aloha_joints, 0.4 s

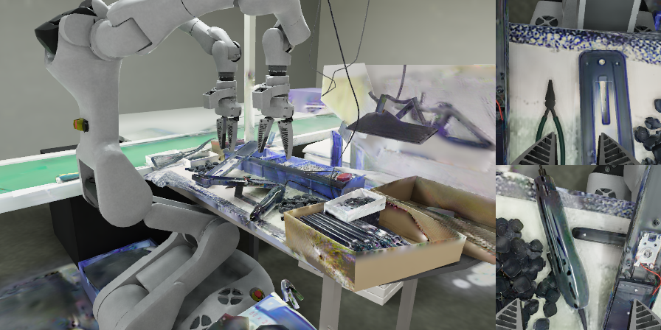R joints 44 -58 -137 -101 -14 61 55, 431 -278 172, 0 1 -100, -14 99 1, 99. L joints -34 11 125 -97 -21 -14 -60, 424 -37 146, 0 0 -100, -9 100 0, 39. Camera -332 -1044 459, 62 73 -29, 76 -65 1
[-0.601, 0.193, 2.189, -1.687, -0.359, -0.243, -1.048, 0.32, 0.772, -1.014, -2.392, -1.765, -0.242, 1.072, 0.967, 0.83]

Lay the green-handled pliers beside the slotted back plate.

[-0.604, 0.192, 2.188, -1.686, -0.366, -0.244, -1.047, 0.34, 0.794, -1.038, -2.406, -1.808, -0.232, 1.055, 0.989, 0.83]
